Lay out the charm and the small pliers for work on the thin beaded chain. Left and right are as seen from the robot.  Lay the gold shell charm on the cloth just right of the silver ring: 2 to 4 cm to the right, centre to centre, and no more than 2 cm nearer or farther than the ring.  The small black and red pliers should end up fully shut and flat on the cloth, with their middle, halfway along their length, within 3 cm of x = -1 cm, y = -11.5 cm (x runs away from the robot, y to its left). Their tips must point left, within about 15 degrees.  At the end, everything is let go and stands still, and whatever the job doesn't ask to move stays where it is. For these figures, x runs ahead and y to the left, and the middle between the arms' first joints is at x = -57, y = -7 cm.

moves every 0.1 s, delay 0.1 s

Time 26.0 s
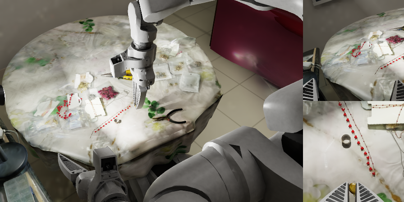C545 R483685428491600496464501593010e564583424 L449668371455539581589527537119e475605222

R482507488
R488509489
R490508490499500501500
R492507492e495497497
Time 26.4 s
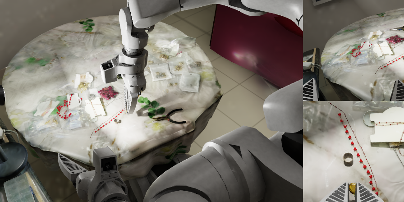C545 R476687424490599496464500593010e559585421 L449668371455539581589527537119e475605222

R494505494e495494497
R491500498
R493501498
R496502498
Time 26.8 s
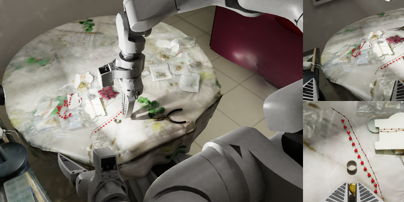C545 R473689422489599495464501593009e557584420 L449668371455539581589527537119e475605222

R498504498
R499506499e500496500
R500507500e501496500
R497501502
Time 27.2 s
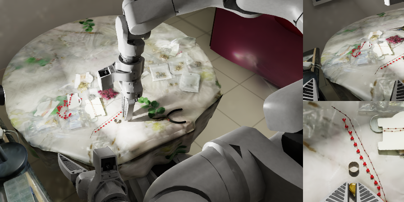C545 R474691421490599494464501593009e556584419 L449668371455539581589527537119e475605222

R498500501
hold
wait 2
R499499500500500501514
R499498500500500501514
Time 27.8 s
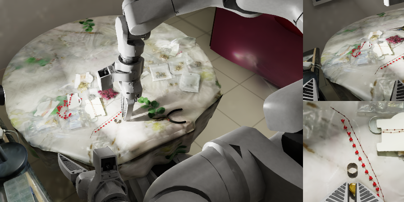C545 R473691421489599495464501593014e556583419 L449668371455539581589527537119e475605222

R500488500500500500508
R499479500
R514481500500501499500
R529487500501502499500
